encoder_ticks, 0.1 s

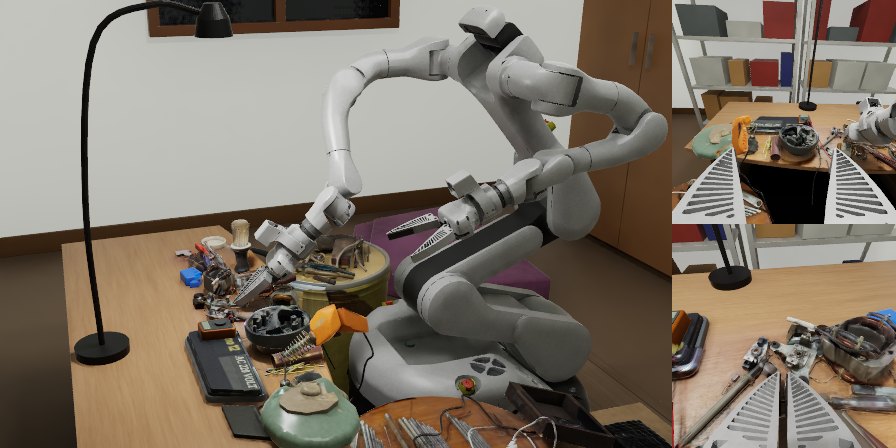R joints 38 1 -144 -83 155 36 -47, 651 -27 25, 71 -11 -70, -15 -99 0, 7. L joints 128 -3 -8 -164 -6 18 -6, 337 250 232, 93 -2 -37, -1 -100 2, 119. Camera 1014 1693 864, -32 -88 -34, -94 34 0
2477,2055,407,1098,3814,2459,1518,7,3503,2019,1961,188,1979,2248,1981,119

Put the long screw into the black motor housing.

2472,2054,408,1106,3816,2453,1521,8,3503,2019,1961,188,1979,2248,1981,119
